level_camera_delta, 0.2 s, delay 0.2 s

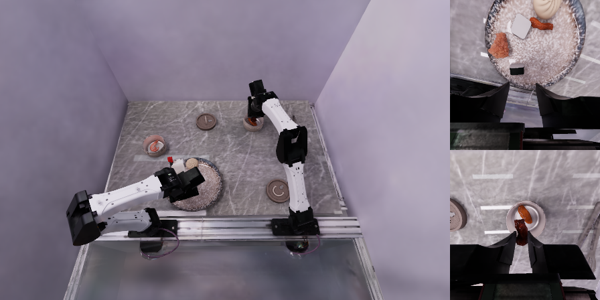R 169 853 732, 0 83 55, 100 0 0, 26. L -150 853 298, -8 91 42, 96 -5 28, 62. Camera 954, 2 86 52, 100 -2 0

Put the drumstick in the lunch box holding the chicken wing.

R508486505502503499493 L485503501503498508501
